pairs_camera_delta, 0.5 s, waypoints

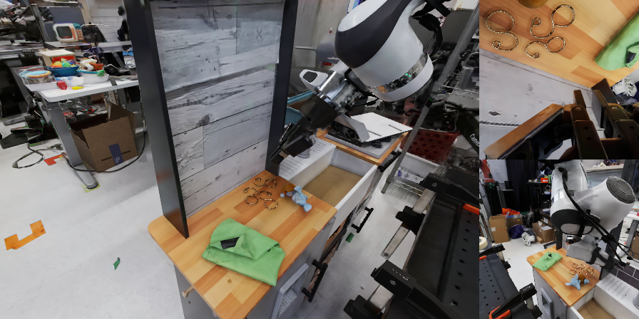R 90 -3 561, -62 73 28, 0 35 -94, 16. Camera 449, 4 -83 -56

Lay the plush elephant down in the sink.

position x=+16 y=-2 z=+1 rotation rx=-0.9 ry=+33.4 rz=-8.7
